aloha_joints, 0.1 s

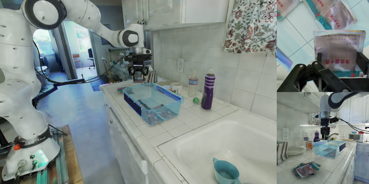R joints -19 17 27 -104 -9 117 -34, 618 60 157, -2 -2 -100, -72 70 0, 64. Camera 156 -695 438, 47 79 -38, 84 -53 -7
[-0.332, 0.288, 0.478, -1.810, -0.163, 2.046, -0.585, 0.73]

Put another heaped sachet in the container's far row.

[-0.348, 0.239, 0.436, -1.875, -0.138, 2.100, -0.383, 0.62]
